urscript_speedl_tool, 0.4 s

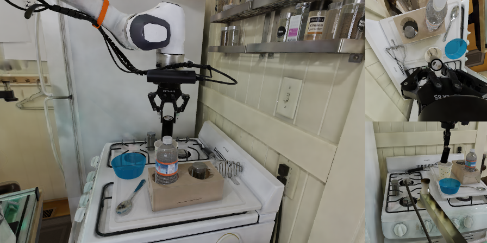R -37 222 659, 0 100 3, -100 0 -2, 39. Camera 492, 2 32 95, 100 -6 0

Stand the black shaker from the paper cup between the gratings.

speedl(in_tool([0.000, 0.000, 0.002, 0.00, 0.00, 0.00]), a=5)
rq_move(254)
